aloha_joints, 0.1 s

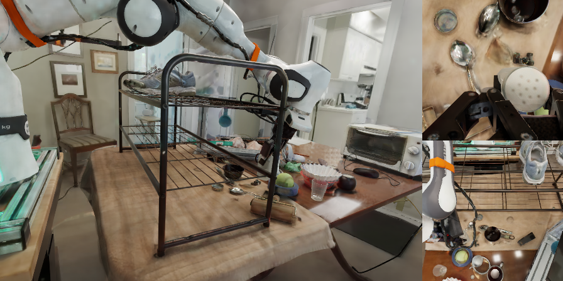R joints -18 69 12 -50 9 106 52, 732 -74 120, -13 37 -92, 93 37 1, 46. Camera 201 -661 358, 45 86 -23, 89 -45 7
[-0.312, 1.198, 0.202, -0.872, 0.150, 1.852, 0.911, 0.51]

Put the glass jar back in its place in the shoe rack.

[-0.238, 1.013, 0.188, -1.005, 0.096, 1.803, 0.974, 0.06]
